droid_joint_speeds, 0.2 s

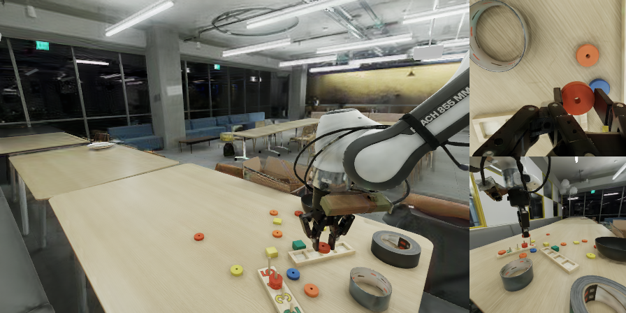R joints 11 -18 -7 -154 -6 139 47, 400 31 124, 1 -1 -100, 62 79 0, 36. Camera 195 557 500, 69 -68 -25, -71 -71 -2

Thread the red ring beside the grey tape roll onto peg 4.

[0.07, 0.25, 0.09, 0.21, 0.05, 0.02, 0.11, 1.00]
